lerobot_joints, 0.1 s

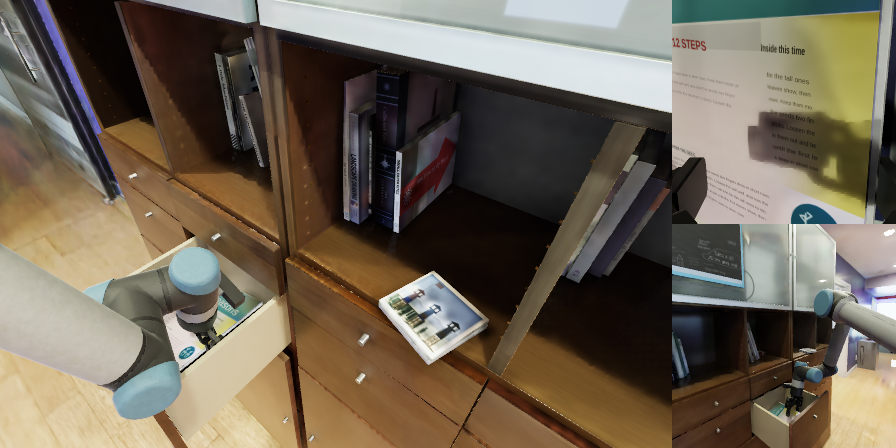R joints -199 -26 96 -152 -72 -20, 619 13 -268, -2 34 -94, -1 -94 -34, 85. Camera 458 -510 430, 59 49 -64, 64 -77 0
{"j1.pos": -198.7, "j2.pos": -25.6, "j3.pos": 95.9, "j4.pos": -152.4, "j5.pos": -71.6, "j6.pos": -19.7, "grip.pos": 100}

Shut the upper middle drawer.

{"j1.pos": -197.3, "j2.pos": -24.0, "j3.pos": 95.1, "j4.pos": -155.7, "j5.pos": -77.1, "j6.pos": -18.1, "grip.pos": 100}
